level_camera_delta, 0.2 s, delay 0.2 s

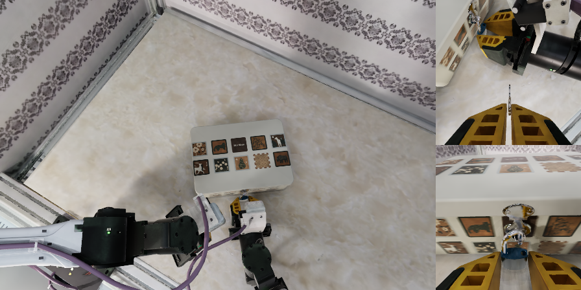R 71 722 107, -12 30 95, 99 0 12, 23. L -25 645 27, 59 80 9, 46 -24 -85, 1. Camera 752, 1 94 34, 100 -1 0

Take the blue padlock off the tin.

R500496503499501500493 L500500500500500500499
